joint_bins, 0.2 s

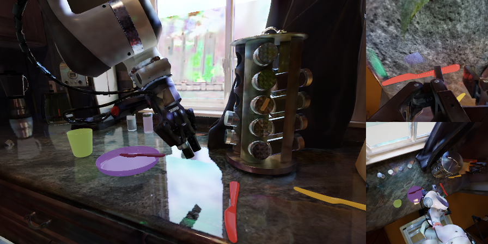R joints -26 -4 -2 -157 -69 153 132, 354 -232 86, 2 -48 -88, 99 -11 8, 28. Camera -36 -393 252, 88 41 -23, 42 -91 -3

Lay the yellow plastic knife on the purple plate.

119 132 119 132 125 136 117 85
